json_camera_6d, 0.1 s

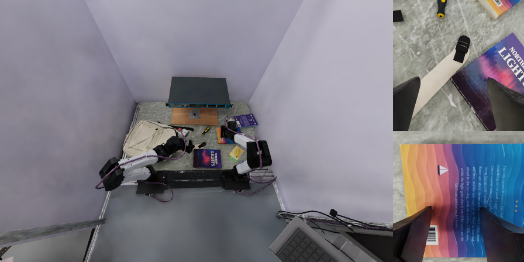R 247 29 1073, -4 -18 98, 100 -1 4, 60. L -53 89 906, 63 -32 71, 76 41 -50, 84. Camera 975, 3 -51 -86
{"right": {"position": [0.247, 0.029, 1.073], "rotation": [-0.001, -0.984, -0.177, 0.999, -0.008, 0.040], "gripper": 0.060}, "left": {"position": [-0.053, 0.089, 0.906], "rotation": [0.127, -0.856, -0.502, 0.765, 0.406, -0.500], "gripper": 0.084}}

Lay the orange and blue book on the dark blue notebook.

{"right": {"position": [0.235, 0.064, 1.079], "rotation": [0.011, -0.998, -0.061, 1.000, 0.010, 0.026], "gripper": 0.060}, "left": {"position": [-0.053, 0.089, 0.906], "rotation": [0.127, -0.856, -0.502, 0.765, 0.406, -0.500], "gripper": 0.084}}
